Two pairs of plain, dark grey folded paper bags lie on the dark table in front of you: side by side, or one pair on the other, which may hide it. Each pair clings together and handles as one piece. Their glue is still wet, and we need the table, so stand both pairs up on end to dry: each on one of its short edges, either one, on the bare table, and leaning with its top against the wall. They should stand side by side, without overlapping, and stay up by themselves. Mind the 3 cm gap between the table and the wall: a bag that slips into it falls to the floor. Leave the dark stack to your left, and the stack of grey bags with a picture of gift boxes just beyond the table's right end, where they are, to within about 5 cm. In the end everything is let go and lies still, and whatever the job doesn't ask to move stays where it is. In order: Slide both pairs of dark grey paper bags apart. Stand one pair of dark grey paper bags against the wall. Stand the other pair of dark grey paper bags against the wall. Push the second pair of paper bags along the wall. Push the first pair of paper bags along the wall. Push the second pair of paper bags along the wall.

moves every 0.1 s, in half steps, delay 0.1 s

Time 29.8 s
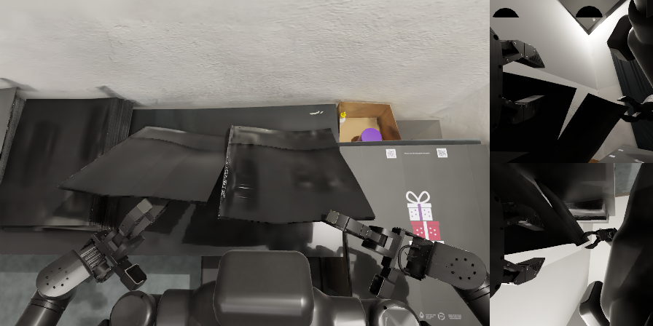C575 R532681269409487540509401488065e621655178 L438672277568461562525592530066e376651171

R496440573486488485500 L509450574479514512500
R497454565485496490500 L507464558479512510500
R499462559481500492500 L506472554477510509500
R500478534489500495500 L504484532487506508500
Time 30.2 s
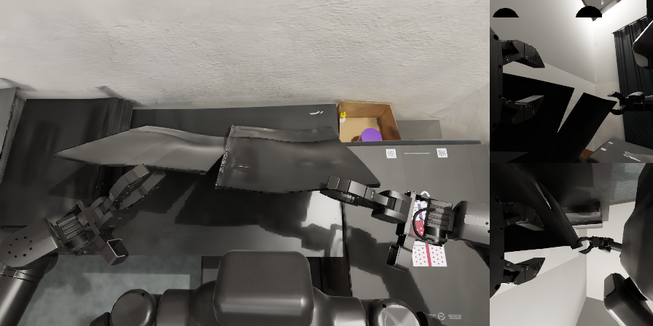C575 R531669283406499535501400500065e627653194 L439662292575475561521597513066e369649183

R500478536487502495500 L504486534487506508500
R498474553477506493500 L506484550477508507500
R498470555479506494500 L506480550479508507500
R500474554477508495495 L504482552477508507500
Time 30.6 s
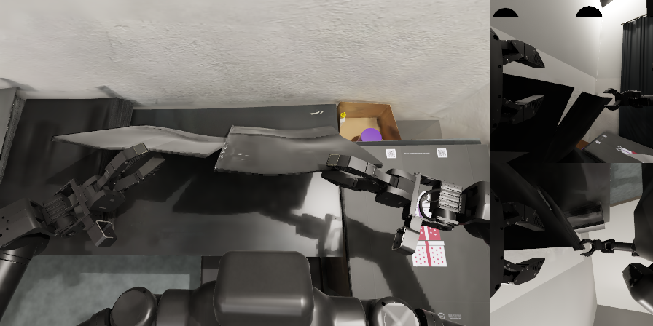C575 R531664293407507537498401513065e628652200 L440658301579487560518598498066e366647192

R501476562471510493495 L505482562471508507500
R499480546479506494500 L504488548479506507500
R497482547481508496500 L502490548478504505494
R501482558473512495500 L503492562470504505494
